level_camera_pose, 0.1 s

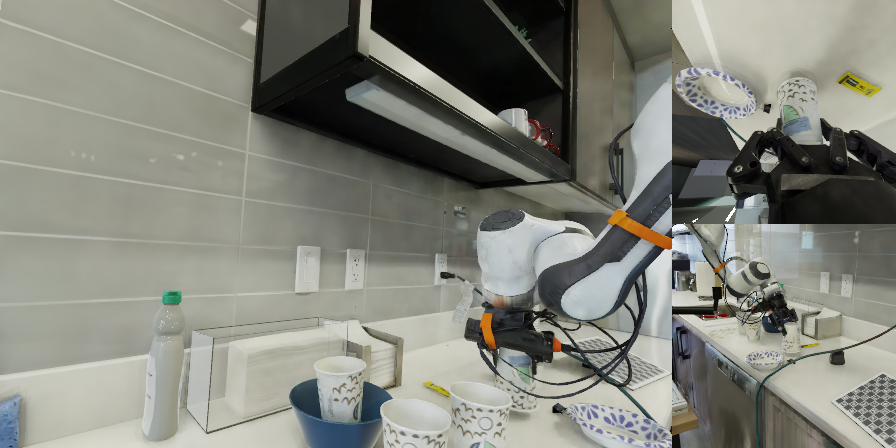R 385 218 727, 33 82 46, -82 1 57, 68. Camera 316, 0 -7 100, 100 -6 0
R596555432533582546418501557068

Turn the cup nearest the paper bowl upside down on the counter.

R596558429531582547417500556067
